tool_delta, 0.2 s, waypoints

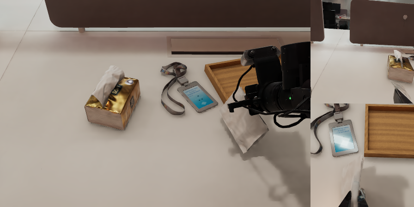R 210 487 497, -21 68 70, 96 0 29, 8. L -329 437 268, 7 -5 100, 100 -5 -8, 88. Camera 614, 0 71 70, 100 0 0

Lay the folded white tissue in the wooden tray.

R522511515500501500492 L500500500
